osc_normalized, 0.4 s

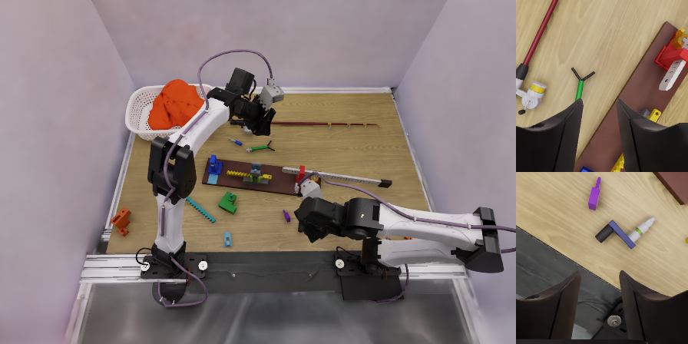R 93 -118 117, 44 30 -85, 57 -82 1, 43. L 424 9 168, 23 -70 -68, -91 -41 11, 39. Camera -183 49 938, 49 -1 -87, -1 -100 1

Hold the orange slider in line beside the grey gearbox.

[-0.058, -0.098, 0.119, 0.007, 0.224, -0.033, -0.01, 0.023, 0.280, -0.025, 0.174, 0.087, 0.142, 0.08]
